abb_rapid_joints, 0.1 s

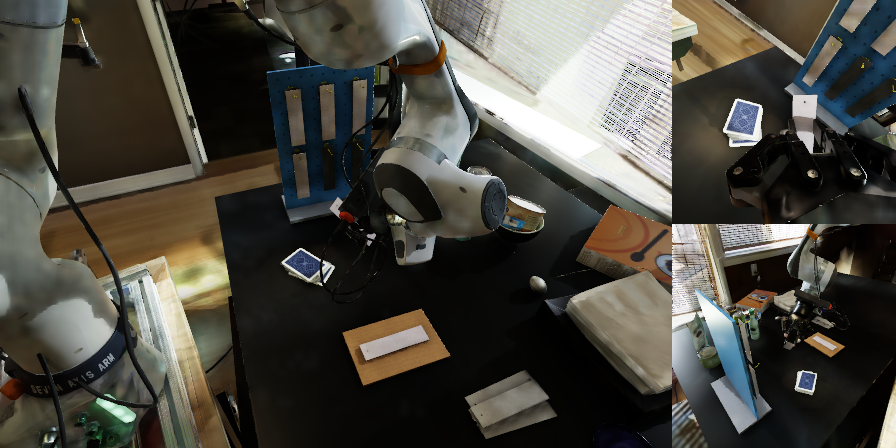R joints -13 30 4 -124 56 114 4, 480 103 137, -13 82 -56, 85 38 36, 30. Camera 160 -400 626, 37 66 -65, 86 -51 -2
MoveAbsJ [-13.4,29.5,3.9,-123.8,56.2,114.2,3.8], vmax, fine, tool0;
g_MoveTo 30.5;

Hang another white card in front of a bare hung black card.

MoveAbsJ [-14.3,34.3,5.9,-120.5,62.1,110.7,8.7], vmax, fine, tool0;
g_MoveTo 0.0;
